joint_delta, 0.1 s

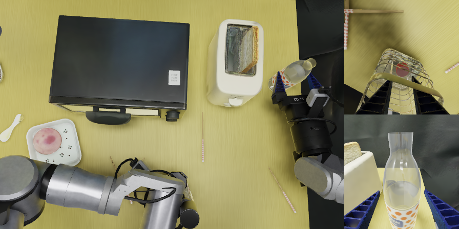R joints -50 -65 97 -76 63 51 73, 538 -380 128, 98 7 -18, 7 -100 0, 85. L joints -67 26 -83 -112 54 81 -62, 209 -22 59, 6 -5 -100, 74 -66 8, 39. Camera 300 3 872, 15 -4 -99, 0 -100 4

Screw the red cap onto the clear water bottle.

R512498476499508491495501 L505499495507494492505499
